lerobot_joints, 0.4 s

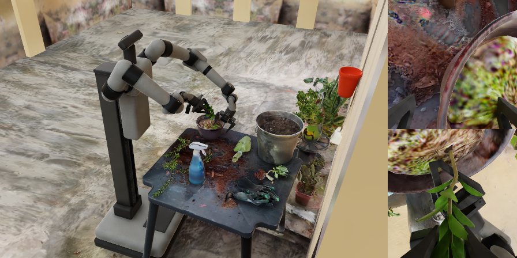R joints -52 -18 -111 -89 -84 44 -77, 311 269 191, 75 27 -61, -8 94 32, 25. L joints -44 52 -60 -71 5 -2 -78, 384 277 81, -38 -32 -87, -93 12 36, 81. Camera 807 -1468 1299, -26 78 -56, 95 32 0
{"right_j1.pos": -52.1, "right_j2.pos": -17.6, "right_j3.pos": -111.0, "right_j4.pos": -89.0, "right_j5.pos": -84.5, "right_j6.pos": 44.1, "right_j7.pos": -76.7, "right_grip.pos": 27, "left_j1.pos": -43.6, "left_j2.pos": 52.0, "left_j3.pos": -60.3, "left_j4.pos": -70.6, "left_j5.pos": 4.9, "left_j6.pos": -2.3, "left_j7.pos": -77.9, "left_grip.pos": 90}

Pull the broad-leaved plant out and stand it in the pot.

{"right_j1.pos": -54.9, "right_j2.pos": -16.4, "right_j3.pos": -109.6, "right_j4.pos": -92.2, "right_j5.pos": -84.5, "right_j6.pos": 44.2, "right_j7.pos": -78.1, "right_grip.pos": 26, "left_j1.pos": -43.3, "left_j2.pos": 51.7, "left_j3.pos": -61.1, "left_j4.pos": -70.5, "left_j5.pos": 3.9, "left_j6.pos": -1.2, "left_j7.pos": -77.2, "left_grip.pos": 89}
